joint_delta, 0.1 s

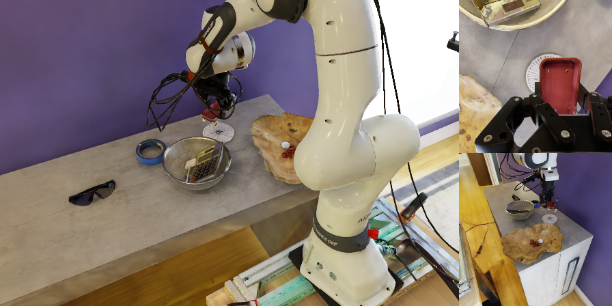R joints -9 27 6 -121 -2 149 65, 585 -31 106, 2 3 -100, 92 39 3, 51. Camera -431 562 1032, 62 -39 -68, -53 -85 0

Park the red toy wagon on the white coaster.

R511516487532482471514460
